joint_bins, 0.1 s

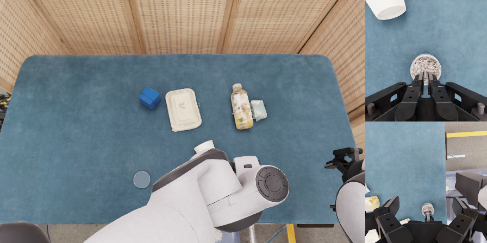R joints -6 -36 -10 -150 -7 114 33, 334 -358 299, -2 0 -100, -100 1 2, 85. L joints -39 20 -15 -130 10 149 -115, 318 -184 68, 0 0 -100, 16 -99 0, 6. Camera 256 -14 853, 36 3 -93, 8 -100 0

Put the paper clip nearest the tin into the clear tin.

128 128 128 128 128 128 128 255 129 130 127 130 128 128 133 1
